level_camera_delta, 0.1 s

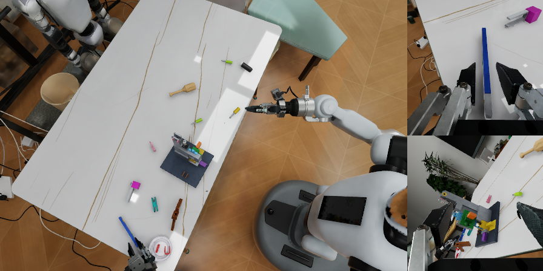R 173 940 420, -100 6 -2, 4 88 48, 84. L -271 1062 -82, -53 50 68, 79 2 61, 31. Camera 1100, 0 95 31, 100 0 0

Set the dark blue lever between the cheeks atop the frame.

R500500500500500500501 L500502502501500499499
